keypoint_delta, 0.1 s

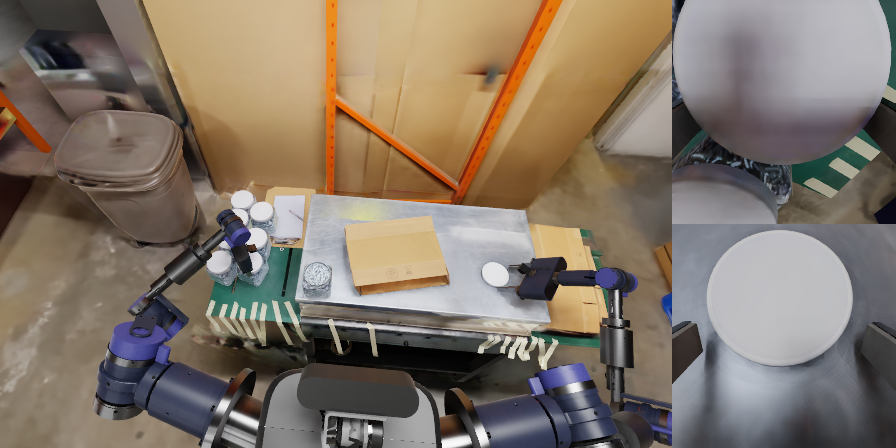R 606 1162 522, -46 81 36, 61 -1 79, 90. L -316 1253 614, -1 100 0, 44 0 -90, 90. Camera 1360, 2 85 53, 100 -2 0

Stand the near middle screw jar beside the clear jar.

R502496499499498500498498501 L500500500482500537518500463
